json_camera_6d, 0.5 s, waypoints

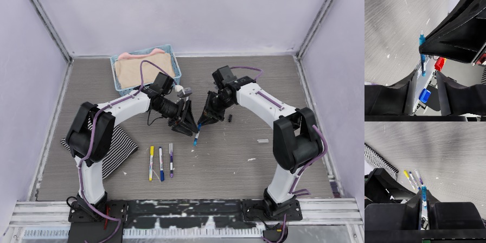R 73 0 951, -47 32 82, 85 43 31, 9. L 38 33 918, 84 43 32, 47 -32 -82, 40. Camera 949, -2 -49 -87
{"right": {"position": [0.073, 0.000, 0.951], "rotation": [0.256, -0.842, 0.474, 0.847, 0.432, 0.309], "gripper": 0.009}, "left": {"position": [0.038, 0.033, 0.918], "rotation": [0.254, -0.844, 0.472, 0.472, -0.317, -0.822], "gripper": 0.040}}

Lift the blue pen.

{"right": {"position": [0.073, 0.000, 0.951], "rotation": [0.256, -0.842, 0.474, 0.847, 0.432, 0.309], "gripper": 0.000}, "left": {"position": [0.057, 0.044, 0.931], "rotation": [0.237, -0.843, 0.482, 0.483, -0.329, -0.812], "gripper": 0.034}}
